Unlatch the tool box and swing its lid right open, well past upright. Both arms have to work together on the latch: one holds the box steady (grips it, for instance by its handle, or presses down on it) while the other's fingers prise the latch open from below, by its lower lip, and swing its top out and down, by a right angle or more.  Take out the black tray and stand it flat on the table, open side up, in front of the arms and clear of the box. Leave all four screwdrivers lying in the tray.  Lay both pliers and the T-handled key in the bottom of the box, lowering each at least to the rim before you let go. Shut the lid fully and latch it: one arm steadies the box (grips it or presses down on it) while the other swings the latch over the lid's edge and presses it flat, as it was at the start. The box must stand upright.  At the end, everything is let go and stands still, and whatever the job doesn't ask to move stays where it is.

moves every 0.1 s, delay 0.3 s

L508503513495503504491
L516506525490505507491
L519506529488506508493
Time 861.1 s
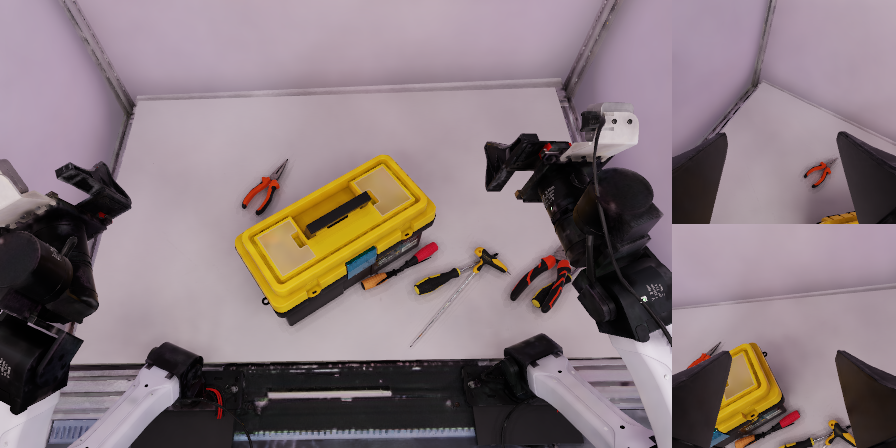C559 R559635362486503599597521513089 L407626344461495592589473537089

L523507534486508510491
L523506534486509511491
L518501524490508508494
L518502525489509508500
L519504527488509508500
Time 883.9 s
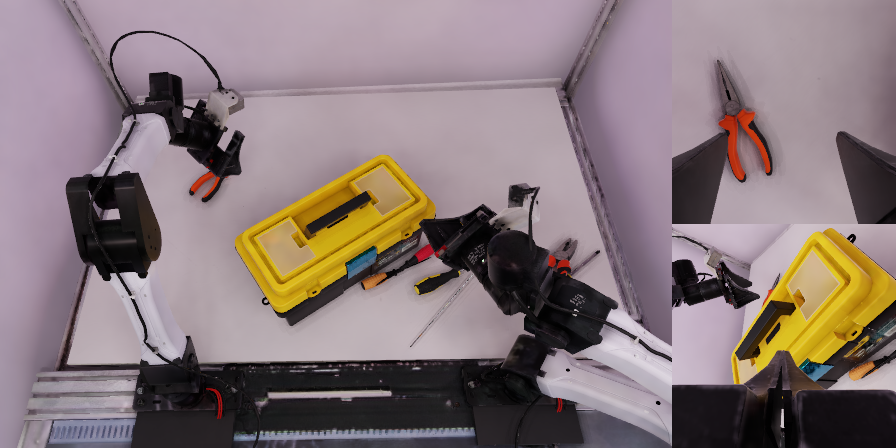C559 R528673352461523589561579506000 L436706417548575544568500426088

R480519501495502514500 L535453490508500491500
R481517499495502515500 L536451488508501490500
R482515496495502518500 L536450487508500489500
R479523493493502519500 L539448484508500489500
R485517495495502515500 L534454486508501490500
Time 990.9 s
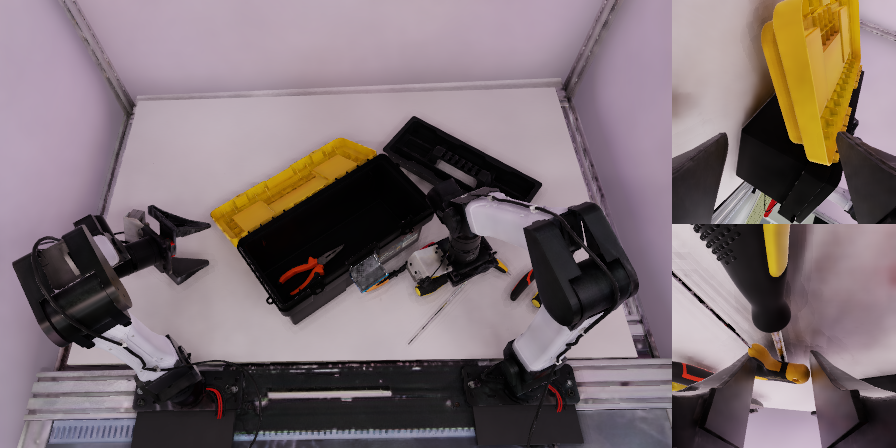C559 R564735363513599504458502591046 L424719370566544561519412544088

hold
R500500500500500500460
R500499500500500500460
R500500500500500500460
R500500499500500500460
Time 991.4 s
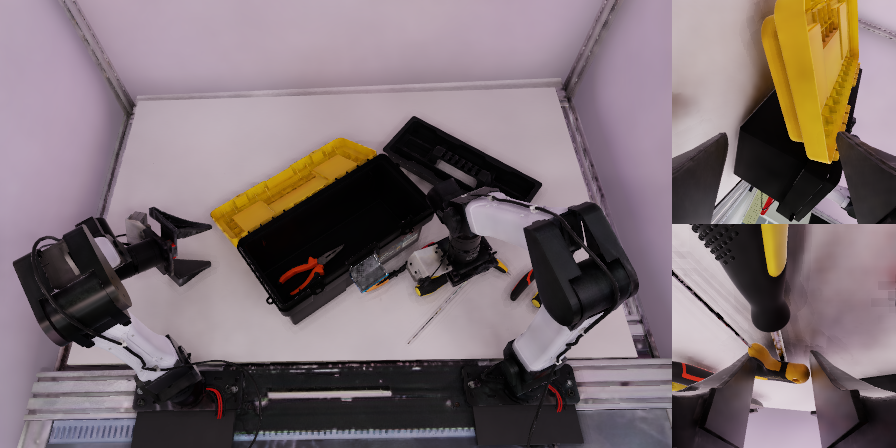C559 R564735364513599504458502591041 L425719370566543561518412544088

R500500499500500500460
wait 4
R500489499
R500478499
R499459500
R498442499
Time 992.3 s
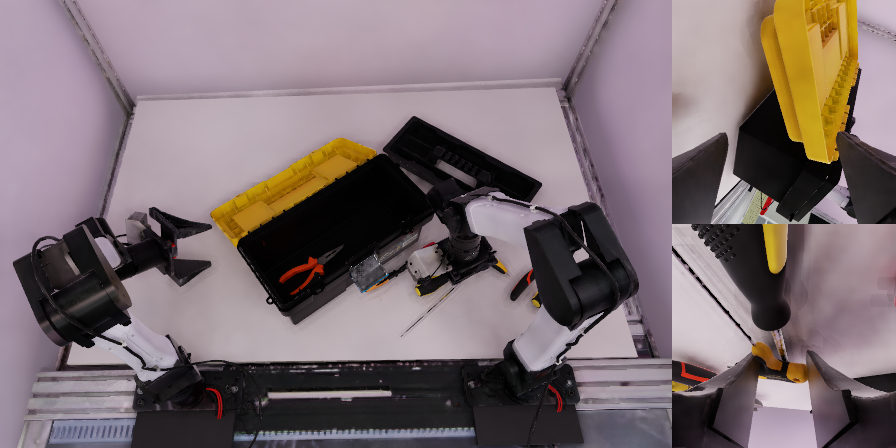C559 R564735364513599504458502591040 L425719370566543561517412544088

R493429494501499501490
R489425486501497501490
R487427475499496500490
R485429468498495500490
R477436477499495500490
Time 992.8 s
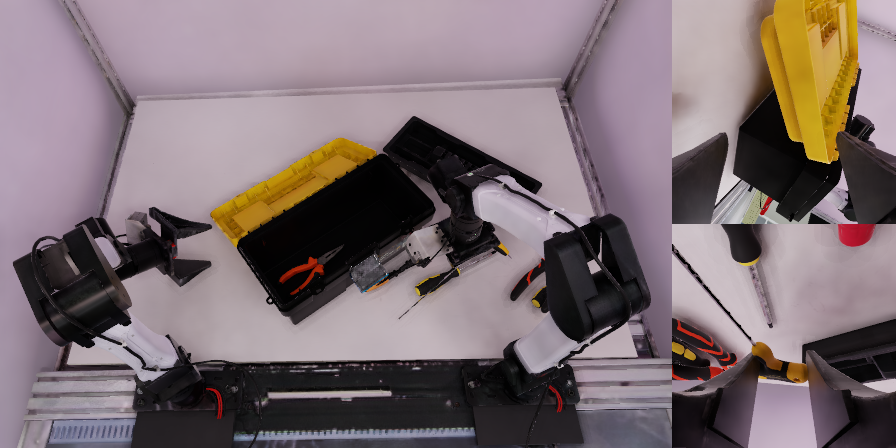C559 R562716368510599510458495591040 L425719370566543561517412544088

R471442488500496501490
R467461501500498502490
R466478510499499501490
R467492515498500500490
R475497510
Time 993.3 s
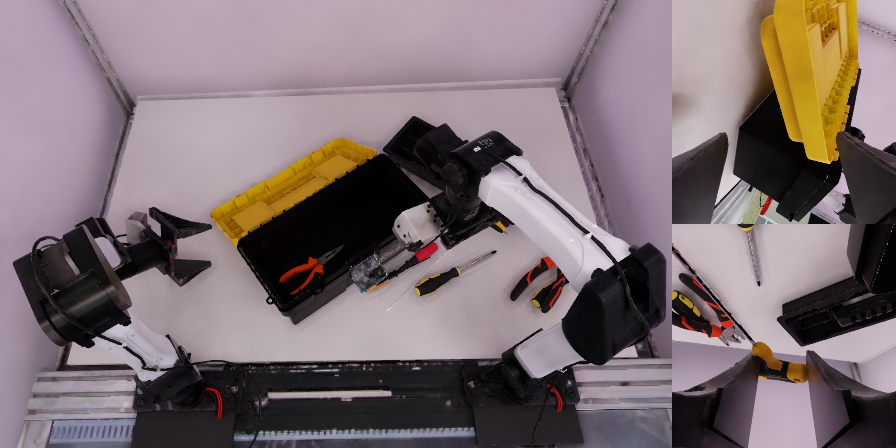C559 R549688367504598518452486587040 L425719370566543561517412544088

R472495512500499502490
R470493512501499503490
R462491517502498504490
R467495513501498503490
R466498511501498503490
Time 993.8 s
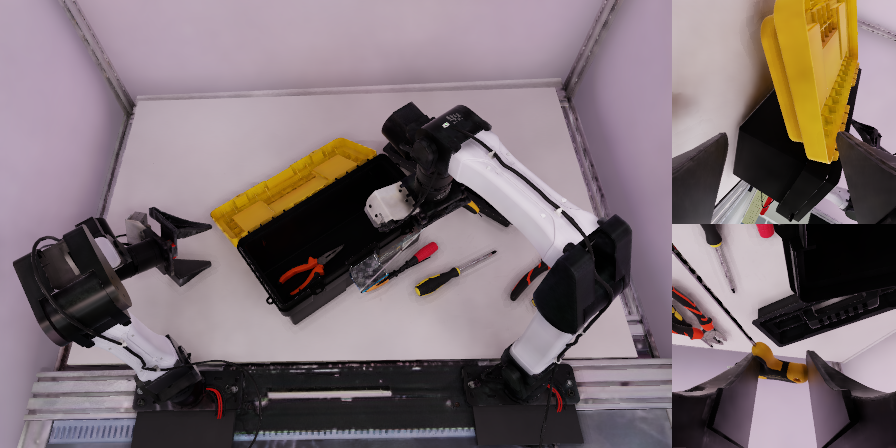C559 R538686374503598518452485586040 L425719370566543561517412544088

R465499510501498503490
R459497513502498504490
R465499510501498503490
R469501507500497503490
R475501503500497502490
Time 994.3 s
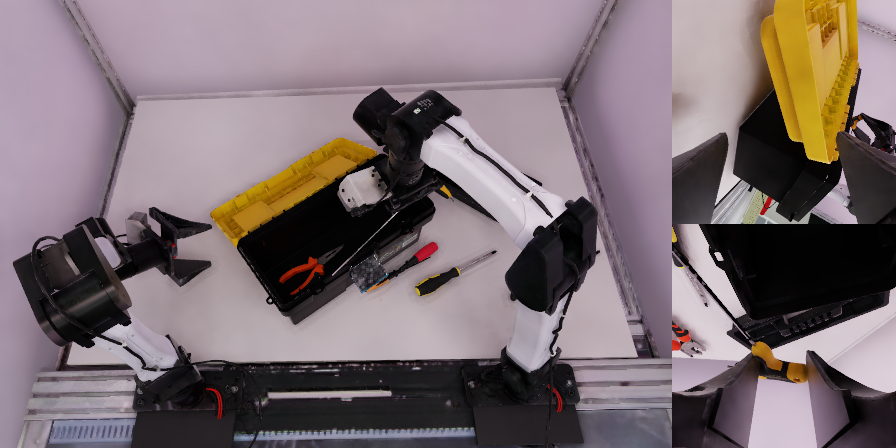C559 R524685381498598522450480585040 L425719370566543561517412544088

R475499503501496502490
R476500501501496502490
R479501500500497502490
R483501500
R485500501500498501490
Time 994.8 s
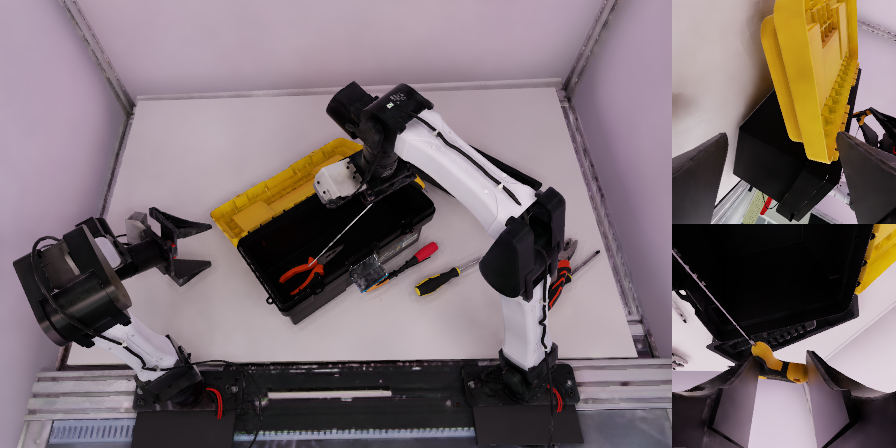C559 R517685384496597524449478583040 L425719370566543561517412544088

R485500500
R486501499500497501490
R486501498500497501490
R489501497
R490500498
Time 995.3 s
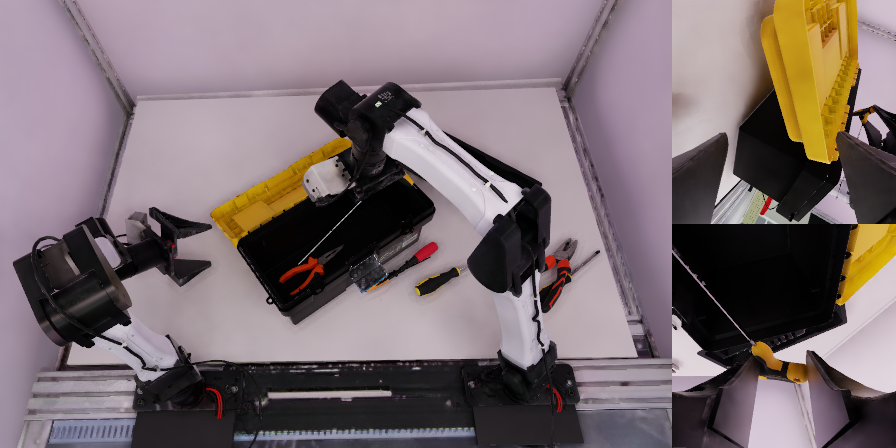C559 R512685386494597524448476582040 L425719370566543561517412544088

R491500497
R492500497
R493500496
R493501496
R494501496
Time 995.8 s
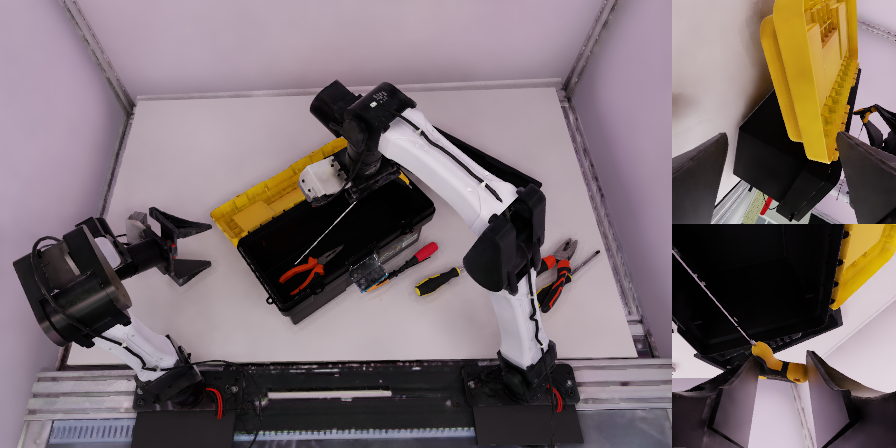C559 R511685386494597525447476581040 L425719370566543561517412544088

R494501496
R494501496
R494501496
R494501496
R494501497
R496501498
R498501499
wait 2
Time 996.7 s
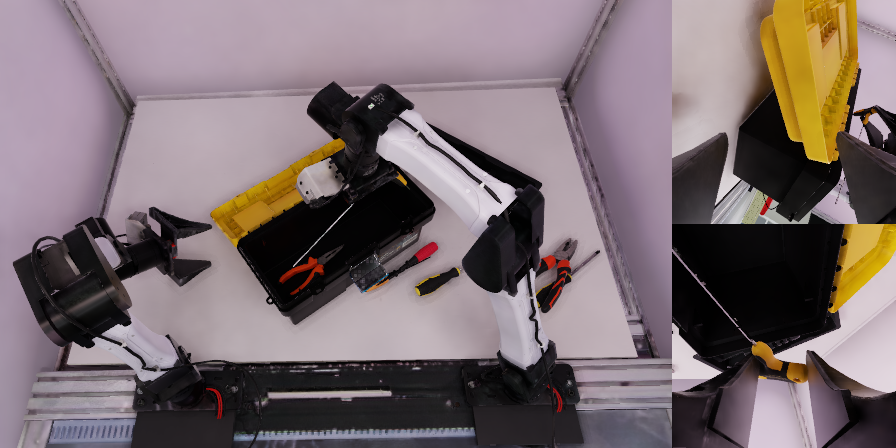C559 R510685385493597524446476581040 L425719370566543561517412544088

hold
R498512500499500500490
R497524500498500499490
R496535501497500498490
R494539502497500499490
R492538504
R492540505499500501490
R493541504
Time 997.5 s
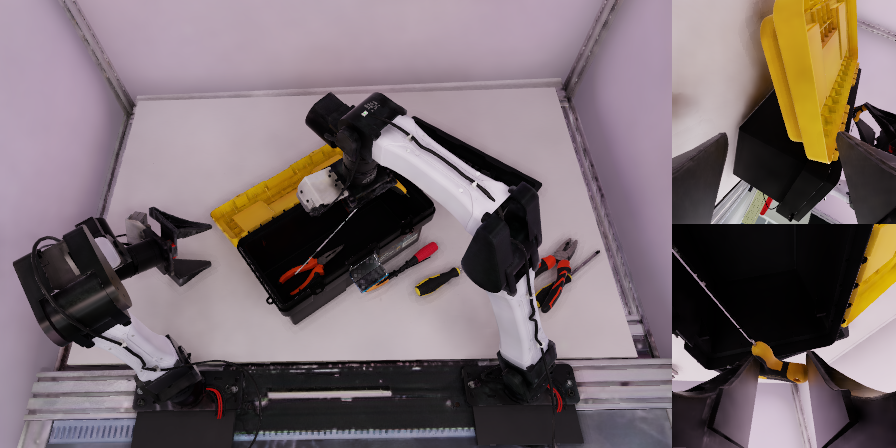C559 R510693384497598520445481581040 L425719370566543561517412544088

R493538505500500501490
R493539505
R494537505500500501490
R495528504
R496525503
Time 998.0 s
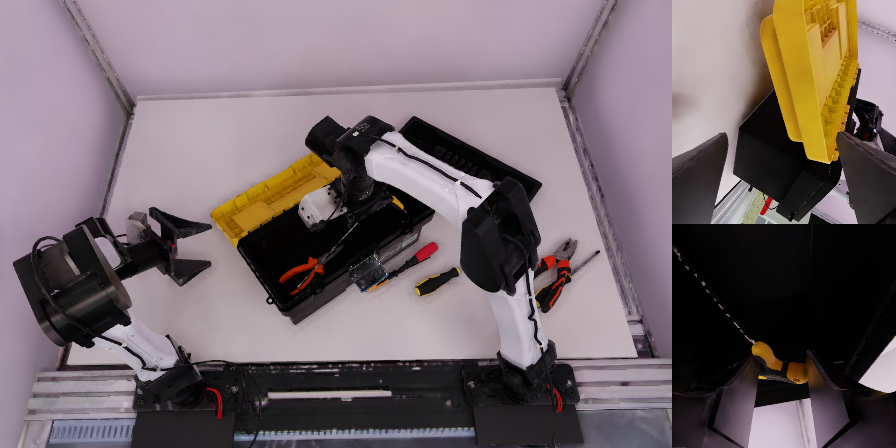C559 R509707384499599517445485582040 L425719370566543561517412544088

R496521503
R498522502
R498517502
R498516501
R499515501
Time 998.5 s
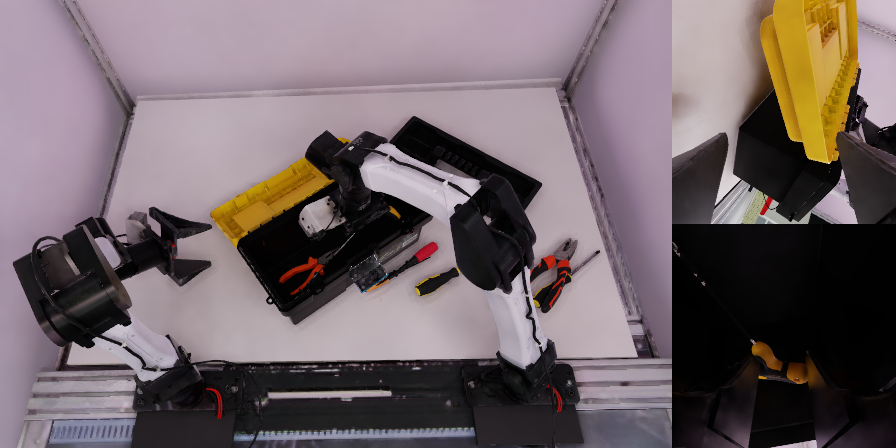C559 R509716384498599517445485582040 L425719370566543561517412544088

R499516500
R500516499
R500516499
R500515499
R500512499
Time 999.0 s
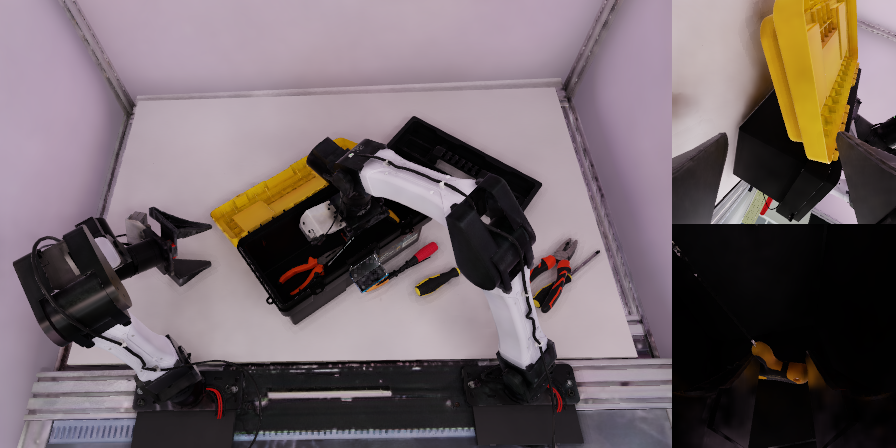C559 R508720384498598517445484582040 L425719370566543561517412544088

R499509500
R500507500
R500507499
R500507499
R501507499
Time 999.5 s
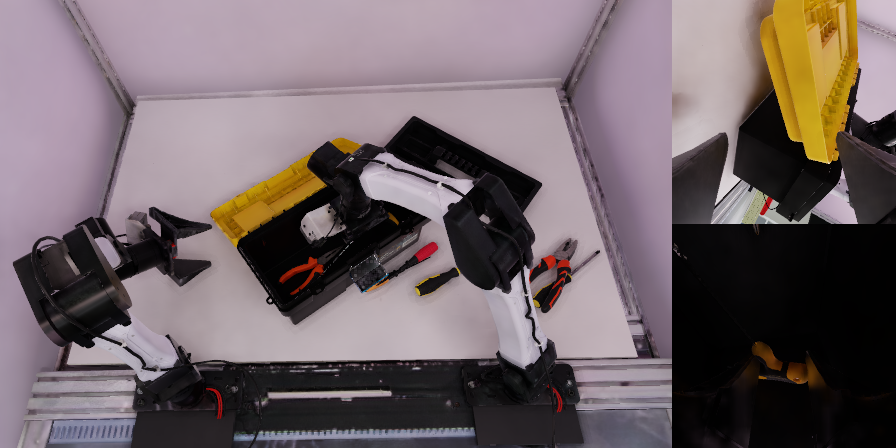C559 R508721385497598518445484582040 L425719370566543561517412544088

R501507499
R501507498
R501507498
R501507498
R501507498
R501506498
R501505499
R500503500
R499502501
hold
R500502500
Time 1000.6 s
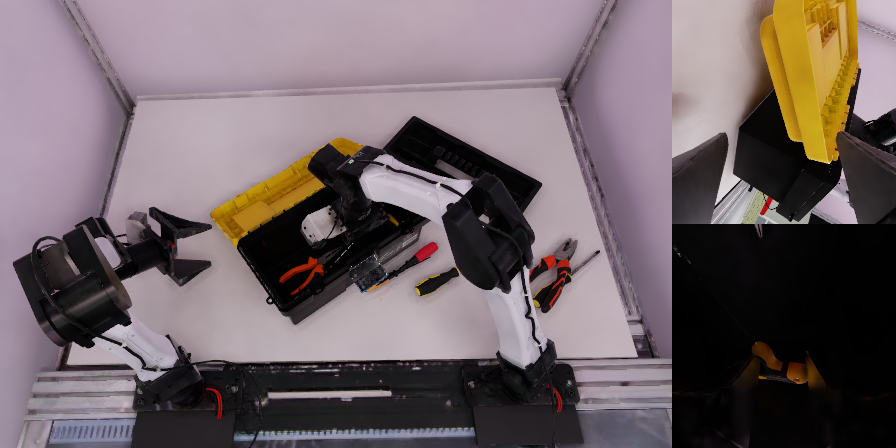C559 R509723384498598517445484582040 L425719370566543561517412544088

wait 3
R500501500499501499514
R500501500499501499512
R500501500499500499512
hold
R500496500
R499496500
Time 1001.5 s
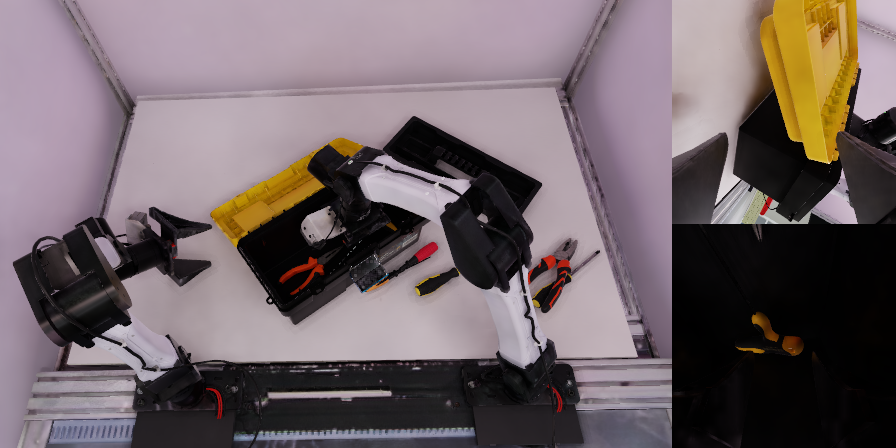C559 R509724384498599517445485582051 L425719370566543561517412544088

R499496500
R500496500
R500496501
R501483499
R503469497
R503453496502500501500
R503441496503500502500
R503432496505500503500
R504424496506500504500
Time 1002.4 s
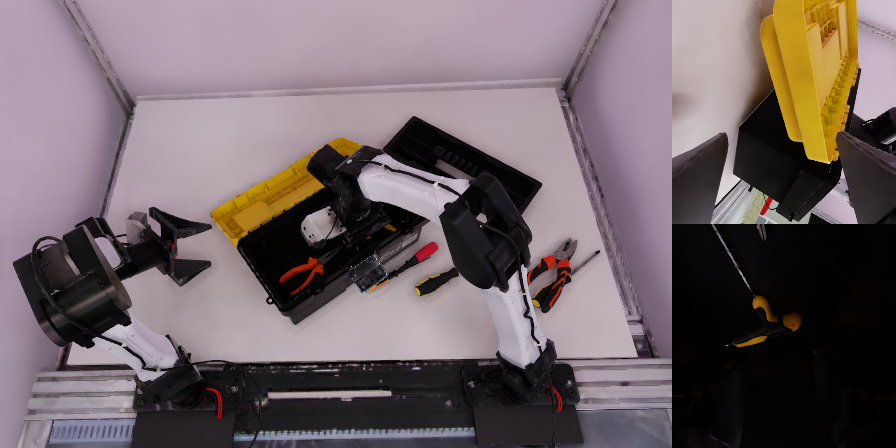C559 R509721384499599516445486582051 L425719370566543561517412544088

R508422497507500505500
R514425496506500504500
R524439497505508503511
R532451500504515504511
R541465502503522504521
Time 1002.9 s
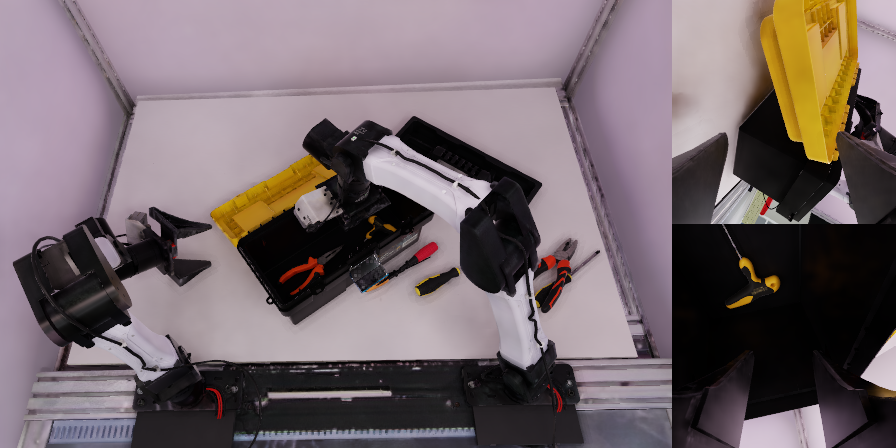C559 R507702384494598521446479581051 L425719370566543561517412544088

R549472507503527505513
R551474509504530506517
R551476507504530506508
R550479503504530506506
R549481502504530506500
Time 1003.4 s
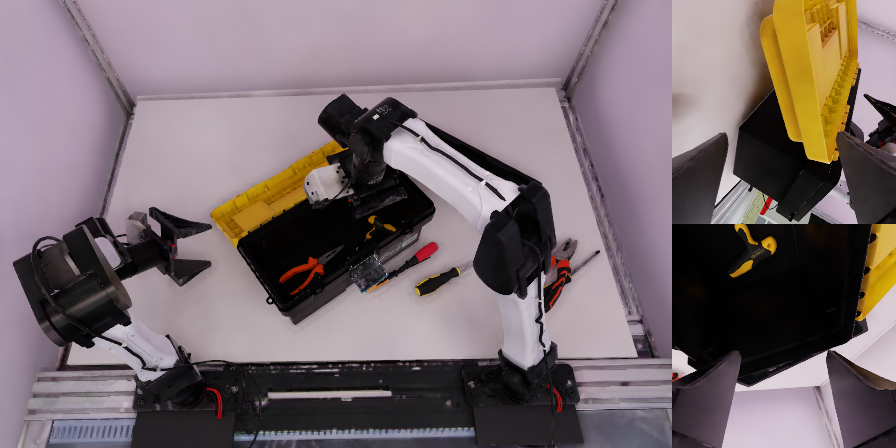C559 R517693387493597524465475590076 L425719370566543561517412544088

R549482501504530506500
R547481502505530506500
R546481501506530506500
R545482500507529506500
R544482498507529506500
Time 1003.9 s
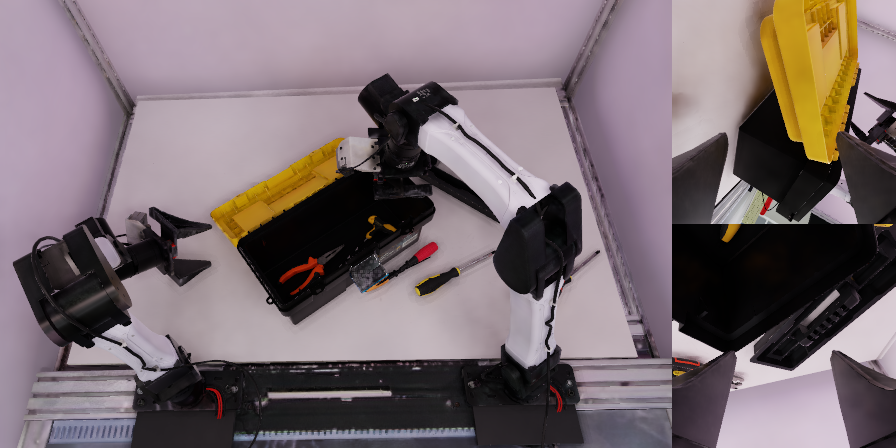C559 R534690389496596526503474596081 L425719370566543561517412544088

R543482499508530506500
R542482499509530506500
R542483499509530506500
R541484497509530506500
R541484497509530506500
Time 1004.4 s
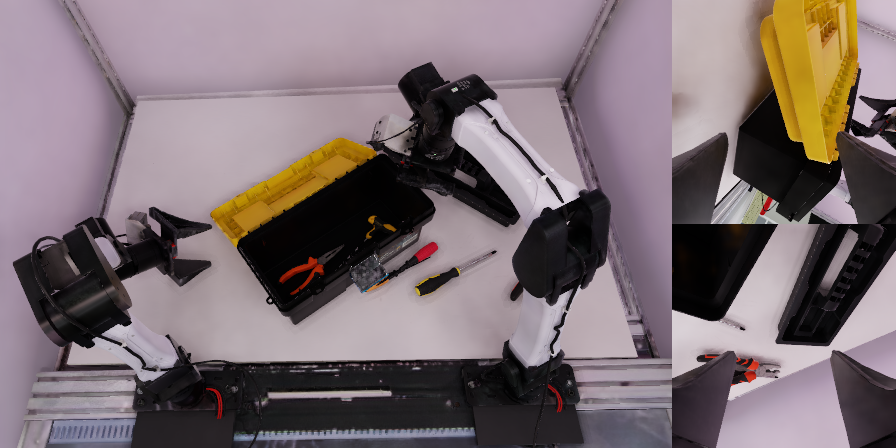C559 R546689388499596528534474590081 L425719370566543561517412544088

R540486496510530506500
R539488495510530505500
R538492494510530505500
R537495495510530505500
R536500495511530505500
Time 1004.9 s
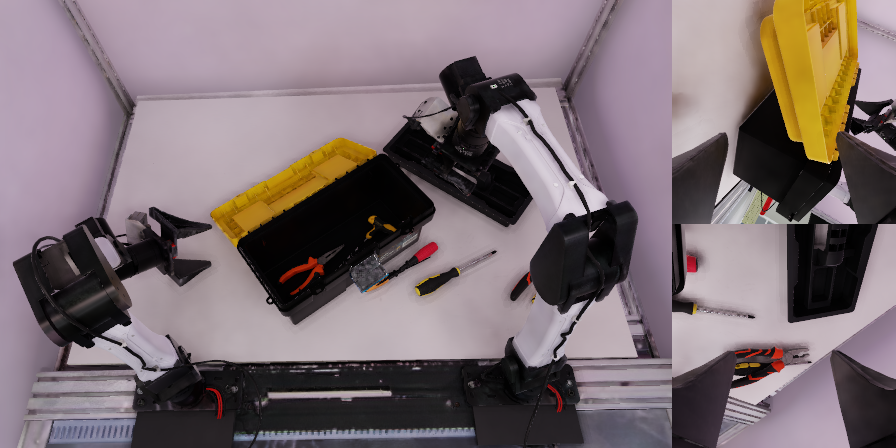C559 R561688386504595531567474570081 L425719370566543561517412544088

R536503495511530505500
R535504495512530505500
R534504496512530504500
R533505496513530504500
R533506495513530504500
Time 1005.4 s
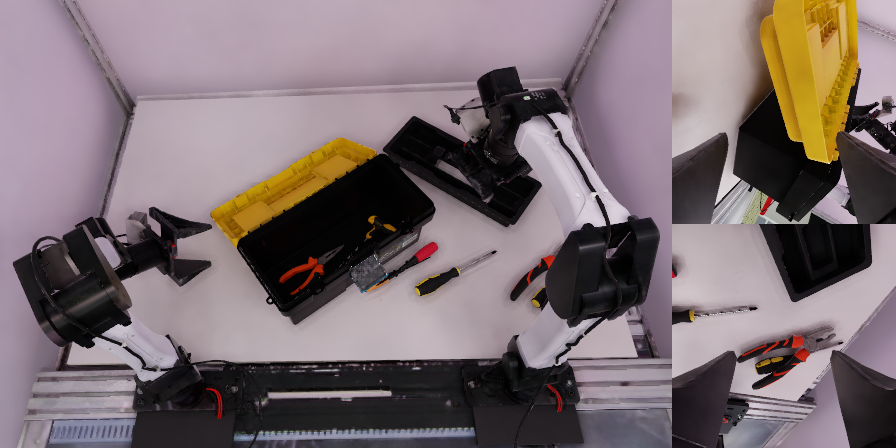C559 R572693382508594532586477545081 L425719370566543561517412544088

R532507493513530504500
R532506493513530503500
R531506493514530503500
R531507493514529502500
R531508492514530502500
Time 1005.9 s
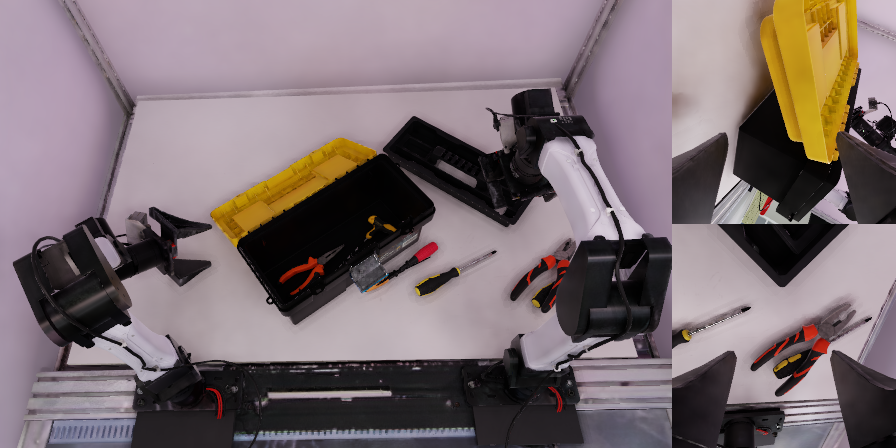C559 R582701377513593533598482512081 L425719370566543561517412543088

R530508492514530502500
R529508491514530502500
R529509490514530501500
R523503496512522499500
R521501497511520499500
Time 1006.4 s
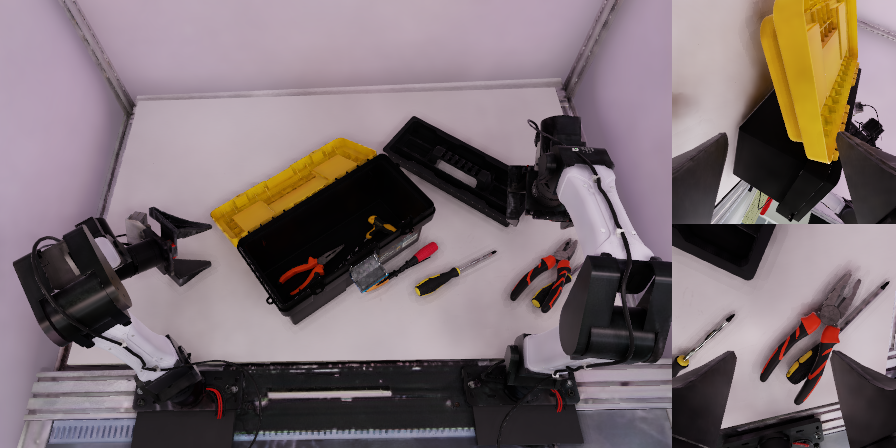C559 R590708371519592535597488478081 L425719370566543561517412543088

R520500499511519499500
R521503495511519499500
R518500496509515498500
R516497499509513497500
R515495502508512497500
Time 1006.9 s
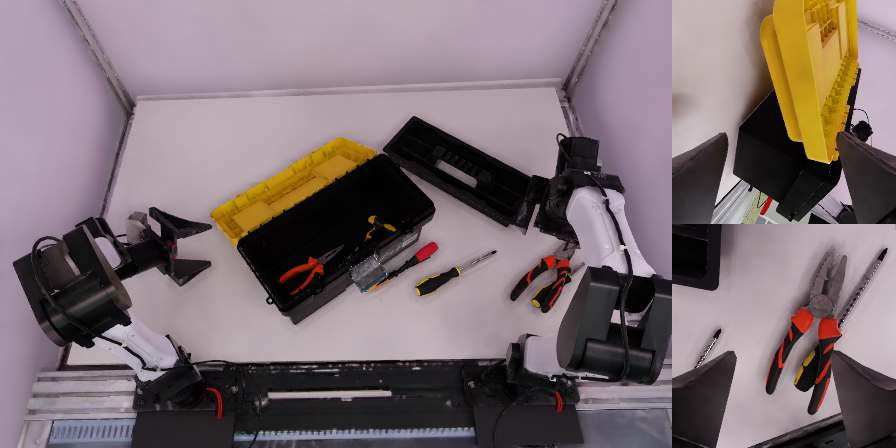C559 R596714366524591535589494454081 L425719370566543561517412543088

R516497500508512497500
R516498497507512497500
R516497497507511497500
R516496498507511496500
R516496499506510496500
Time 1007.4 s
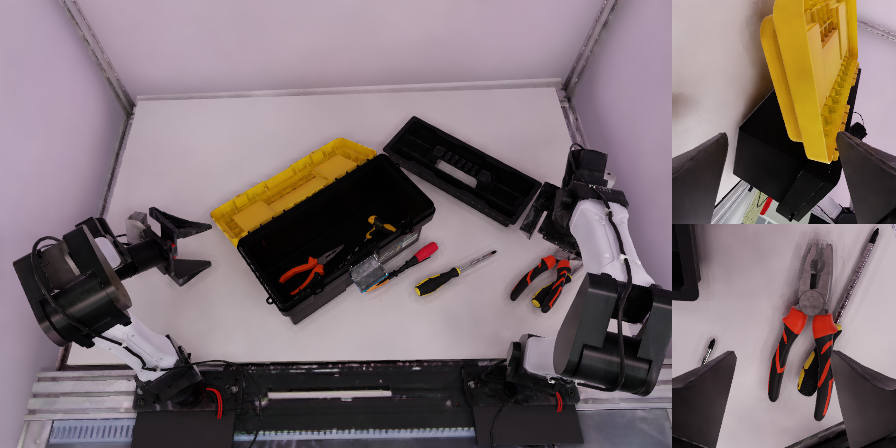C559 R598717364526590536583498444081 L425719370566543561517412543088

R514495500505508496500
R513494501505506496500
R512492502504504495500
R511492502504504495500
R511492502504503495500
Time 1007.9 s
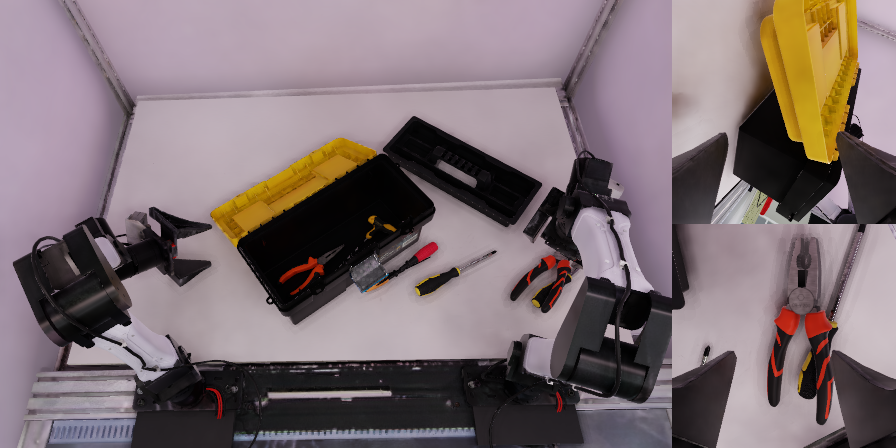C559 R599718363528589536578500438081 L425719370566543561517412543088

R511492502504503495500
R511492502504503495500
R511492502504503495500
R511492501504503495500
R511492501504503495500
R511492501503503495500
R511492501503503495500
R511492502503503496500
R511492502503503496500
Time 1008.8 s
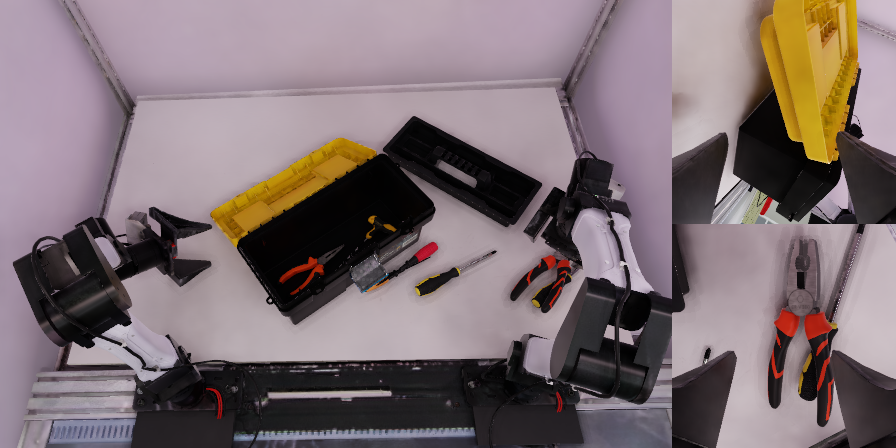C559 R599718363528589536578501437081 L425719370566543561517412543088

R511492502503503495500
R511492502503503495500
R511492502503503496500
R510492502503503496500
R510492502503503496500
R510492502503503495500
R510492502503503496500
R510492502503503495500
R510492502503503496500
R510492502503503496500
R510492502503503496500
R513497500498502492500
R516502499493501488500
R518507498488499484500
R518512498484498483500
R515505501488498486500
R514497504494499489500
R513497506499500491500
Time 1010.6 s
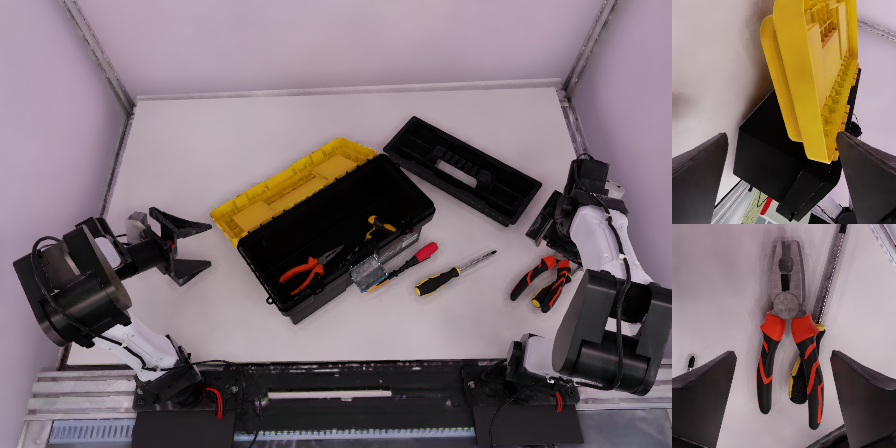C559 R602722361535590527577488437081 L425719370566543561517412543088

R510503506501499493500
R508510505501499494500
R506514503500499495500
R505514501499499496500
R506508503500499496500
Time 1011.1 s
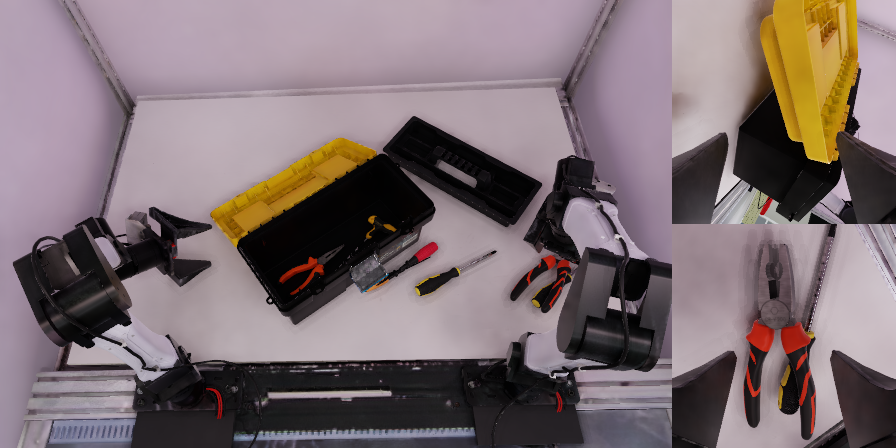C559 R604725362541588523576481438081 L425719370566543561517412543088

R506506503500499496500
R506506502500499496500
R505509501499499496500
R505510500499499496500
R505509500499499496500
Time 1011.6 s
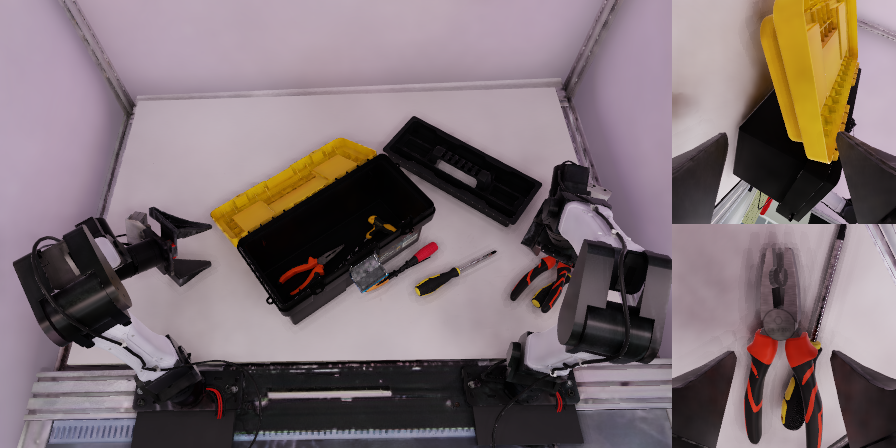C559 R604729362541588523576480438081 L425719370566543561517412543088

R505505501500499496500
R505502501500499496500
R505501501499499496500
R505500500499499496500
R505500499499499496500
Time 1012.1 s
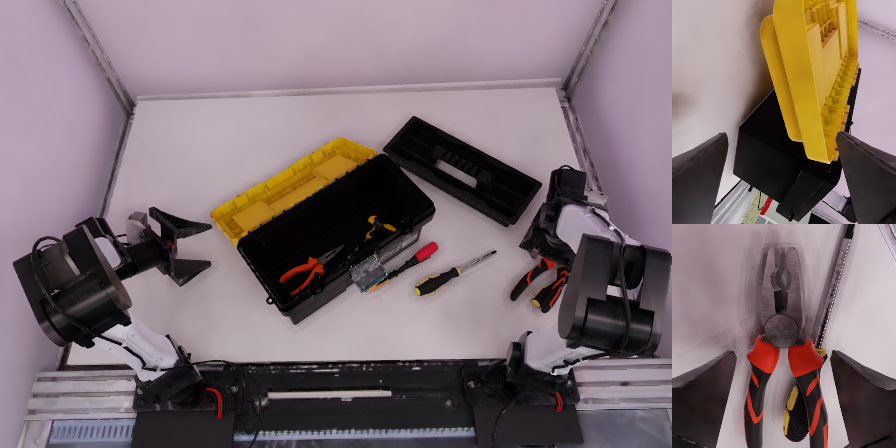C559 R604732362541588523576480438081 L425719370566543561517412543088

R504500499499499496500
R504500499499499496500
R504500499499499496500
R505500499499499497500
R505499499499499497500
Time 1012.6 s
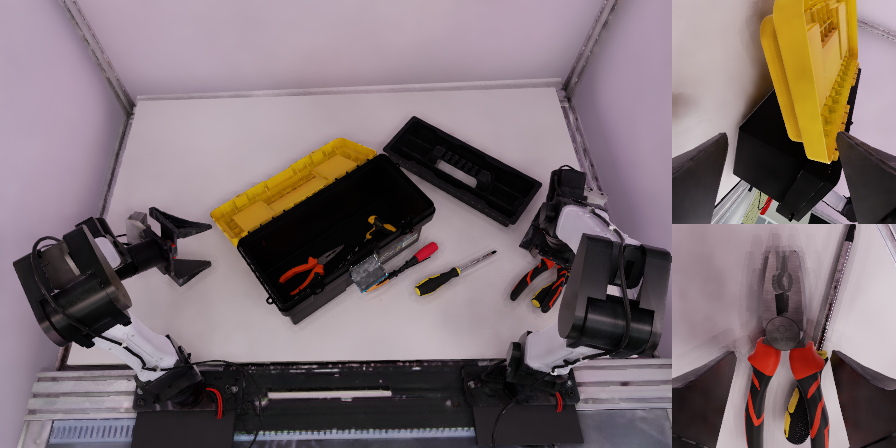C559 R604732362542588523576480438081 L425719370566543561517412543088

R504499499499499497500
R504499499498499497500
R504499499498499497500
R505499499498499497500
R505499499499499497500
R505499499499499497500
R504499499498499497500
R504499499498499497500
R505499499499499497500
R505499499499499497500
R504499499499499497500
R504499499499499497500
R505499499499499497500
R505499499499499497500
R505499499498499497500
R504499499499499497460
R504499499499499497460
R505499499499499497460
R503500499499499498460
R503500499499499498460
R503500499499499498460
R503500499
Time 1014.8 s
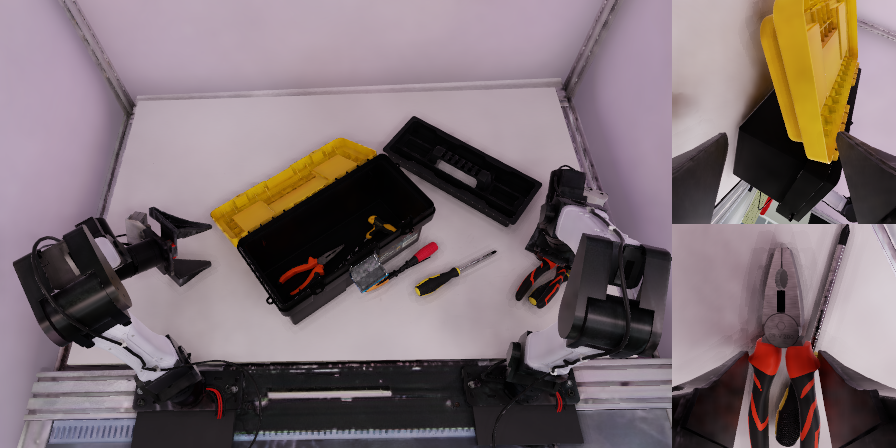C559 R604732362543587523576479439059 L425719370566543561517412543088

R503500499
R503500499
R503500499
R502500499
R502500499
R502500500
R502500500
R502500500
R502500500
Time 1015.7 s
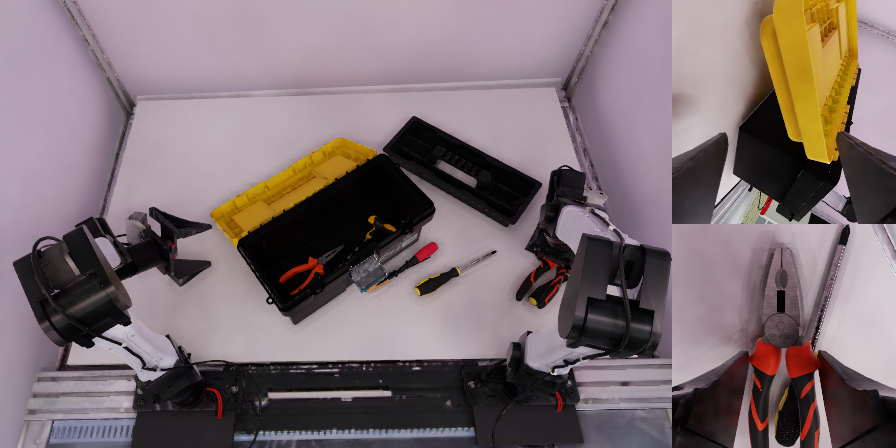C559 R604732362543587523577479439059 L425719370566543561517412543088

R502500500
R502500500
R502500500
R502500500
R502500500
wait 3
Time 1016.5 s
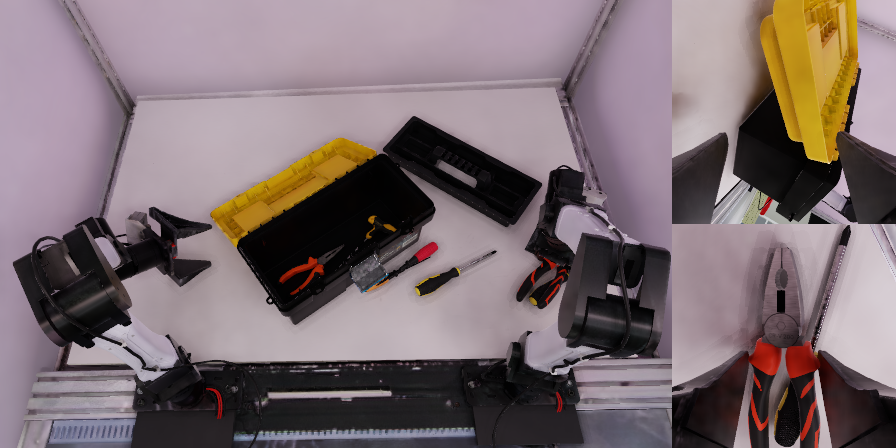C559 R605732362544587523577478440059 L425719370566543561517412543088

hold
R500494500
R500489500
R500483500
R500478500
R500469500
R501460503
R502452505503500499490
R502448505504500499490
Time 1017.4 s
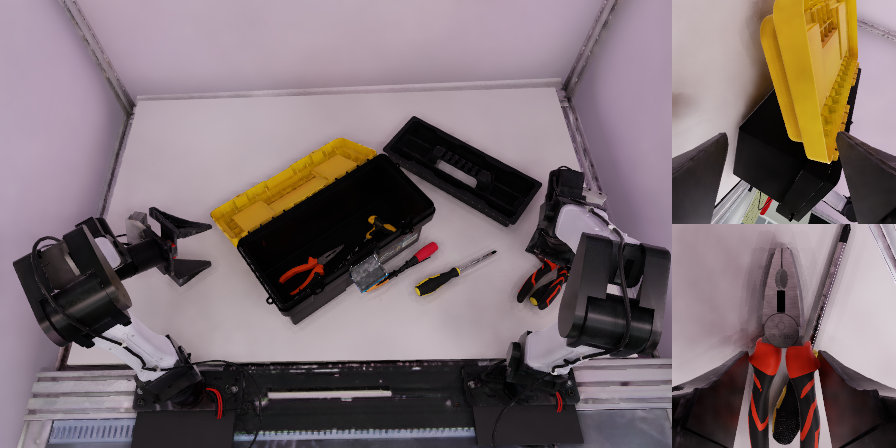C559 R605731361543588520577476440059 L425719370566543561517412543088

R501459502
R500471499
R499481497
R499484498
R501484501
